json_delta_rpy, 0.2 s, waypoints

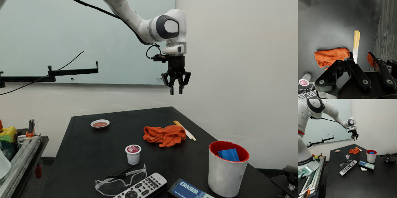R 679 174 161, 0 -8 -100, 100 -3 1, 41. Camera 322 -488 346, 31 91 -28, 95 -32 0

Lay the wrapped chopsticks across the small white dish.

{"arm": {"position": {"x": 10.7, "y": -0.3, "z": -63.4}, "rotation": {"roll": -3.1, "pitch": 0.7, "yaw": -1.4}}}
